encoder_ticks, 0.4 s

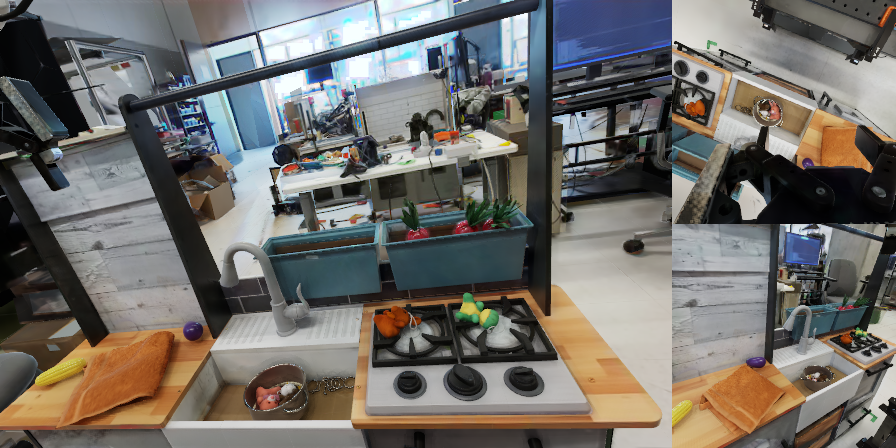R joints 11 -4 -1 -134 -11 129 -6, 483 58 405, 0 -14 -99, -40 91 -13, 89. Camera 236 -333 443, 90 25 -37, 18 -96 -21
2170,2002,2041,520,1924,3512,1975,89

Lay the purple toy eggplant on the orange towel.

2283,2306,1959,688,1874,3734,1954,89
